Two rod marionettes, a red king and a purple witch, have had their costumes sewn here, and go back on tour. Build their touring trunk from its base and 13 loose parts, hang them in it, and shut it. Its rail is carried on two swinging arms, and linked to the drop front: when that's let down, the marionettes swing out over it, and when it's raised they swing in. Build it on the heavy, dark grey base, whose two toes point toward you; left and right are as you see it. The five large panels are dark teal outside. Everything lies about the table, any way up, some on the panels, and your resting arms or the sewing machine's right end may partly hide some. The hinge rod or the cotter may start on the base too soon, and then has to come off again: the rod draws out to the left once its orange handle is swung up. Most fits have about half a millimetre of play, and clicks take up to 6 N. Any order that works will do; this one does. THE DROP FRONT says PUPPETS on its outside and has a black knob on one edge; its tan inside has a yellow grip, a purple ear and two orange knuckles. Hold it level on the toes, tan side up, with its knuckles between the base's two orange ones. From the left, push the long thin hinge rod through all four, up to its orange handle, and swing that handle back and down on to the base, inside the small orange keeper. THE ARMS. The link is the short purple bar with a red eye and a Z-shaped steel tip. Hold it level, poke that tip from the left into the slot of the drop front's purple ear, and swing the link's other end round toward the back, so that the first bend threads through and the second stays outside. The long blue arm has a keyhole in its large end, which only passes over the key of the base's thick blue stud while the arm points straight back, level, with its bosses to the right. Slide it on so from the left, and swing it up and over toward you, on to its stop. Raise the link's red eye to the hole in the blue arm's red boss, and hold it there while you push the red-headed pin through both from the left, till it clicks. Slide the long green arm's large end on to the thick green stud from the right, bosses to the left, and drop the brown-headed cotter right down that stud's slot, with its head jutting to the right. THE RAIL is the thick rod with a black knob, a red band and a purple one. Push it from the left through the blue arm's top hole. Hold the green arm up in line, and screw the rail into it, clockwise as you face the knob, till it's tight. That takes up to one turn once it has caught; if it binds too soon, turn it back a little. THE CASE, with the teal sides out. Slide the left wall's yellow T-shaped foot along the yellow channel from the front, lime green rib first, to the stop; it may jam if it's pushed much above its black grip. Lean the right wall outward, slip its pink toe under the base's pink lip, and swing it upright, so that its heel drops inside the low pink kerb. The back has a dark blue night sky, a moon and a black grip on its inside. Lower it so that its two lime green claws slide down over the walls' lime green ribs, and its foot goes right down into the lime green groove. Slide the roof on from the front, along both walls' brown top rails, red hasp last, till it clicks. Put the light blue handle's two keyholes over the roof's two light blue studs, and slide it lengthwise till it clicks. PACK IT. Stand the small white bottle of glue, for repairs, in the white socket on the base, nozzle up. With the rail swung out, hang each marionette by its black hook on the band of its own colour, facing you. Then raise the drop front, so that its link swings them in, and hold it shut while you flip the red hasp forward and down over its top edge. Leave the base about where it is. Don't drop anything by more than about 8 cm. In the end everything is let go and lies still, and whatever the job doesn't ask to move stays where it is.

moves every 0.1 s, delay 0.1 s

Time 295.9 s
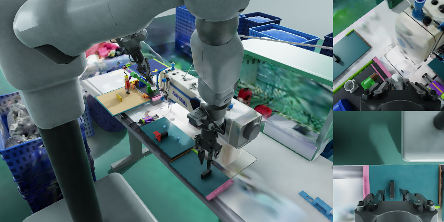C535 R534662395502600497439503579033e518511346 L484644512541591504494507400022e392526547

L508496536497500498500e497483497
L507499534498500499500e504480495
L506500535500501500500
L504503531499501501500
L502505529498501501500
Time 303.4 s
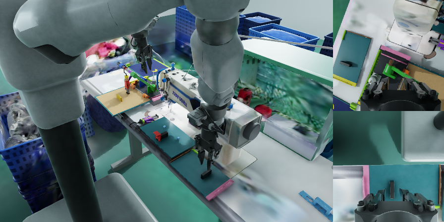C535 R534662395502600497439503579033e518511346 L478635527516599505450512414035e417489520

L499503475503512500500e503502499
L499506472504516500500e504505501
L495511464502519501500
L492513467503519501500
L490514471503519501500
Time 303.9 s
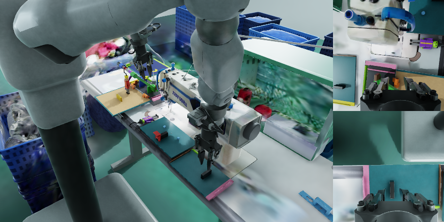C535 R534662395502600497439503579033e518511346 L478638511516598507426517435035e422490517

L489515473503519501500e507513505
L489516476503519501500e505516510
L488517476502518501500
L489516479502518501500
L489516480502519501500e510514502
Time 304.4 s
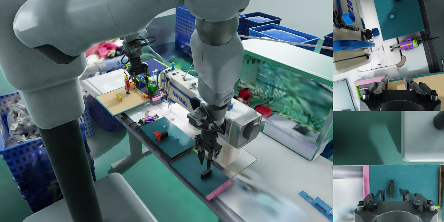C535 R534662395502600497439503579033e518511346 L475645499518598507409519464035e428494516

L489516483503518501500e508517506
L489515482503518501500
L492514483503518501500
L493514484503518502500e511514499
L494513486503519502500e508517504
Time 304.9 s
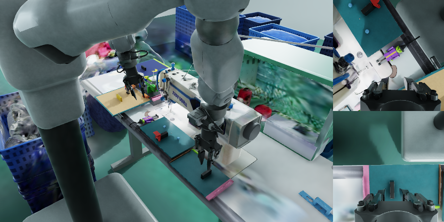C535 R534662395502600497439503579033e518511346 L471653490519598508402519497035e435500514

L495512484503518502500
L497510485504518502500
L497510486504518502500e510512496
L498509489504518502500e506514502
L500508487503517502500
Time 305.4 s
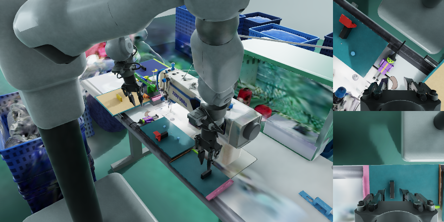C535 R534662395502600497439503579033e518511346 L470658483518598509406514531035e440506511

L503506487504518501500
L503506488504517501500e503515505
L501504492502510501500e498515512
L502503494502509501500
L503502495503511501500
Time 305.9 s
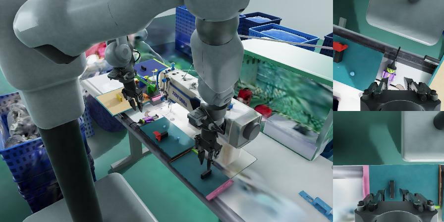C535 R534662395502600497439503579033e518511346 L471661478518598510417510555035e443512512

L502502494503511501500e502508502
L502502495503510501500e499511507
L502502494503511501500
L502502495502510501500
L501501496503513502500e500509504
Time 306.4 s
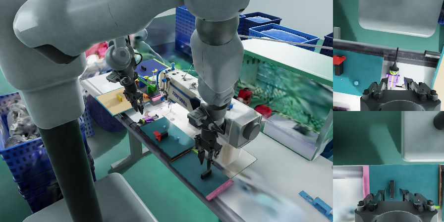C535 R534662395502600497439503579033e518511346 L472662475519597513430504571035e444516512

L501501497505515502500e499512507
L501501496503509501500
L500501497
hold
hold
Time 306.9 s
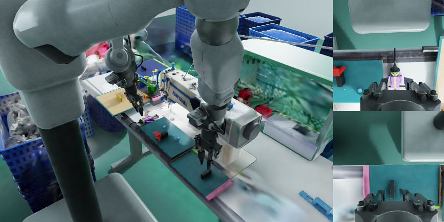C535 R534662395502600497439503579033e518511346 L472662474519597515441499581035e444518513

hold
R500503500500500500490 L501508500
R499506500500500500490 L503515501500499500500
R499509499500500500493 L503519502e497529513
R500510499 L503518503500498500500e494532517
R500511499 L502517502
R500511499 L503514501
